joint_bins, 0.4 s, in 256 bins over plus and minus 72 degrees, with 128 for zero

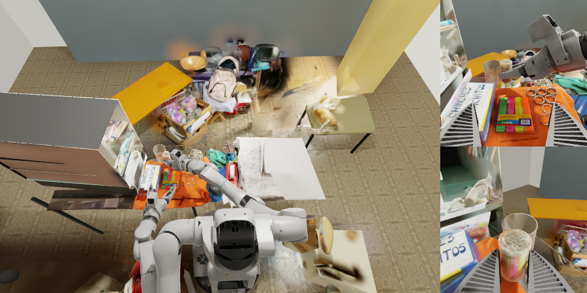R joints -48 15 -47 -81 8 -50 0, 536 358 128, 52 66 -54, 78 -62 -1, 46. L joints 139 -1 -38 -156 -24 27 -23, 322 351 190, 88 -7 -47, -8 -100 0, 119. Camera -189 46 1441, 52 -1 -86, -3 -100 -1

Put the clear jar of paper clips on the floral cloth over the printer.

129 127 127 127 131 128 126 73 128 128 128 128 128 128 128 253
